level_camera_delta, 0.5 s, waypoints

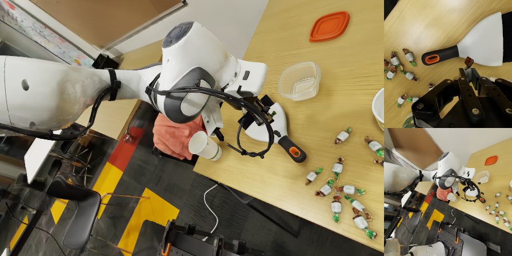R -166 486 384, 0 100 4, -21 -4 98, 16. Camera 629, -54 60 60, 74 67 0

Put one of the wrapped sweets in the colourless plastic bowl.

R596529639496502500484
